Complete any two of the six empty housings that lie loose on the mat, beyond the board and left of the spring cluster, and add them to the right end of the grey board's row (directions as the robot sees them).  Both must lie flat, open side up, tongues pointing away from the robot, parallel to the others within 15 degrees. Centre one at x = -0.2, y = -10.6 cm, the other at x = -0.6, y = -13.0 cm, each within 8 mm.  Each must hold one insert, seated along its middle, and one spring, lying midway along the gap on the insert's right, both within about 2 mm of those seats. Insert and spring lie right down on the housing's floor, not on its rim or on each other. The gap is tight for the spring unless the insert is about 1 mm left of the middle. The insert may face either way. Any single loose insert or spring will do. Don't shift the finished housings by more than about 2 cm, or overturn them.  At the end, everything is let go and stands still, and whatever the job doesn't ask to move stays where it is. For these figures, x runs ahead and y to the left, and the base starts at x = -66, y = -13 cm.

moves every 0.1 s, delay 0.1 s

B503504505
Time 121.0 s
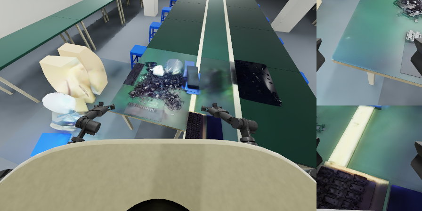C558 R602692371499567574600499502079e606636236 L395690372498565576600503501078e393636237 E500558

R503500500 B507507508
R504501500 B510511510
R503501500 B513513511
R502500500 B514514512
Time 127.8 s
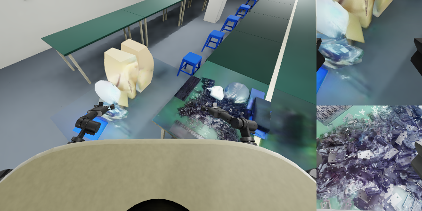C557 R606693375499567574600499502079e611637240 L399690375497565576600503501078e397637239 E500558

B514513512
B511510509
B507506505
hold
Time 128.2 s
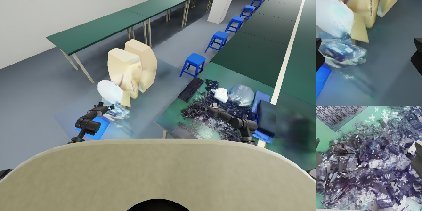C557 R603687370499567574600499502079e608631235 L395685371497565576600503501078e394632235 E500558

hold
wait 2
R500500499e501500501
R499501499497500501500e502500504
R496503498494500502500e504499511
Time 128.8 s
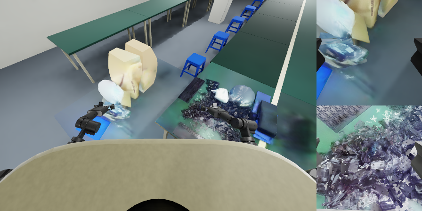C557 R603688369498569572600500502079e609631236 L396685371497565576600503501078e395632235 E500558

R496502497493500503500e507498514
R496502494490500503500e509497517
R497501491488500503500e510496521
R498499488487500503500e511495522
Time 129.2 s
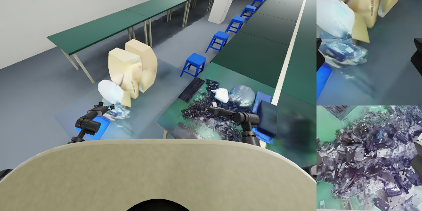C557 R602689366495579561600505502079e612630243 L396685371497565576600503501078e395632235 E500558

R500497483486501503500e512493524
R503494480485502502500e513492526
R506491478484502501500e513490527
R508487475484503501500e513489527
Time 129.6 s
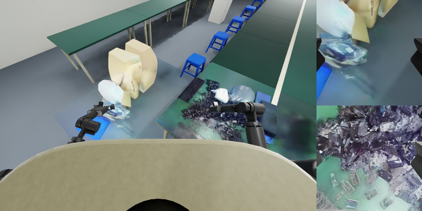C557 R603687357494591542600508498079e617627253 L396685371497565576600503501078e395632235 E500558

R510484472484504500500e513488526
R512483472485504499500e512488524
R513481472486504498500e511487522
R512480473487504498500e510488519
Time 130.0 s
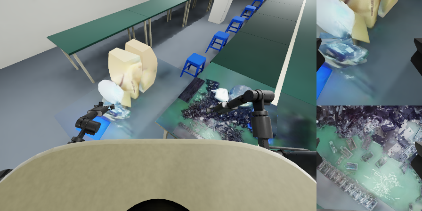C557 R607680345496598520599506490079e622622264 L396685371497565576600503501078e395632235 E500558

R511481476489504498500e509489516
R510484480491504498500e508491512
R508488485494503498500e506493508
R505493491497501499500e503497504
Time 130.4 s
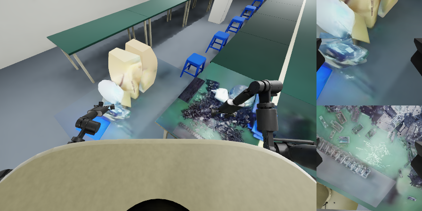C557 R612673336500600506599501484079e625618269 L396685371497565576600503501078e395632235 E500558

R502497496e501499502
hold
hold
hold
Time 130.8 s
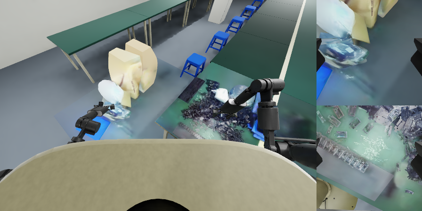C557 R612672335500600505599501484079e627616270 L396685371497565576600503501078e395632235 E500558

hold
R501500500500477499461
R501501500499454498461
R500501500499472498471
R501499501500496499490
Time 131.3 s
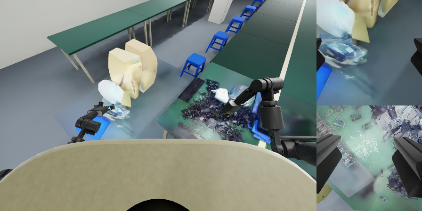C557 R612672335500600504597499524033e631614270 L396685371497565576600503501078e395632235 E500558

R500500500500500500506
hold
hold
hold
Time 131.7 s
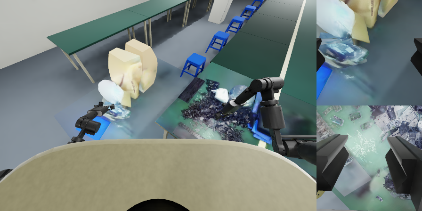C557 R612672335500600505597499524037e631614271 L396685371497565576600503501078e395632235 E500558

R499504502e499501499
R496514507500498501500e496502500
R491528513500495503500e491504501
R489541516499494503500e487505502
R487551515499492502500e483505504
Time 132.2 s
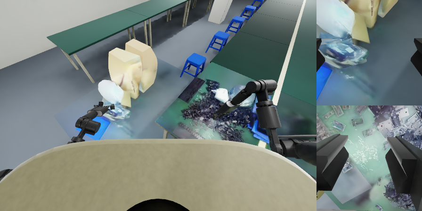C557 R609683339497600504595502530037e628615271 L396685371497565576600503501078e395632235 E500558

R487557512499490501500e482506503
R488562505498490500500e481505504
R490561500499489499500e481505503
R491555495499489498500e482504503
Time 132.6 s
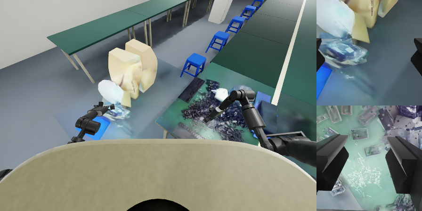C557 R604709343496600502589502545037e621617272 L396685371497565576600503501078e395632235 E500558

R493548491498490498500e485502503
R495536492499492498500e488501503
R497521495499495499500e493501501
R498508497e497500501
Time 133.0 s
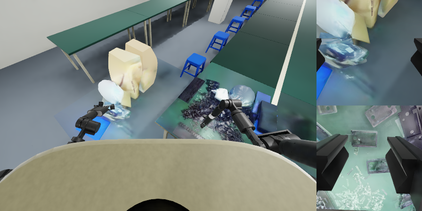C557 R602725339499600499583501556037e616618273 L396685371497565576600503501078e395632235 E500558

hold
hold
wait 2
R500502500
R500503501500501500500
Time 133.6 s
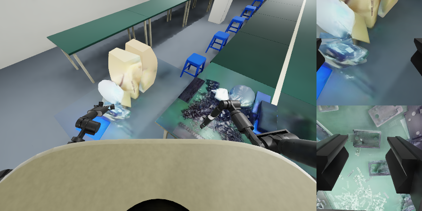C557 R602725339499600499583501556037e615618274 L396685371497565576600503501078e395632235 E500558

R499503501
R499504501
R499504500
R499503501
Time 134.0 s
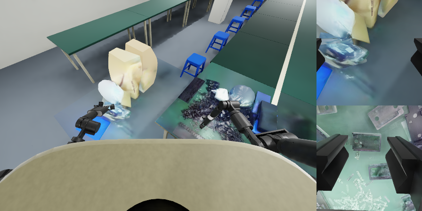C557 R602727339499600499583501556037e614618274 L396685371497565576600503501078e395632235 E500558

R500503501500501500500
R500504501
R499504501
R499503501
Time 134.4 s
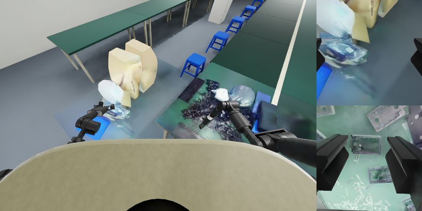C557 R601728340499600499584501555037e613617275 L396685371497565576600503501078e395632235 E500558

R499503500501501500500
R499503500
R500502500
R500500501
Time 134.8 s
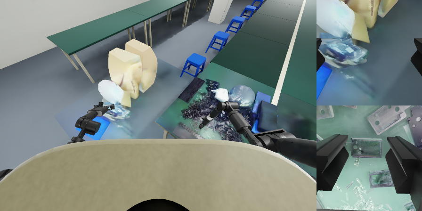C557 R601729340499600500584501554037e613618275 L396685371497565576600503501078e395632235 E500558

hold
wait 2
R500500499499500500495
R500500500500500500495
R500500501500500500494
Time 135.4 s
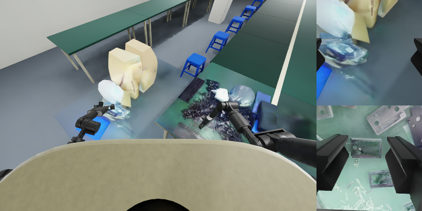C557 R601729340499600500584501554032e613617275 L396685371497565576600503501078e395632235 E500558

R500501499500500500494
R500500500500500500494
R500500500500500500494
R500500500500500500494
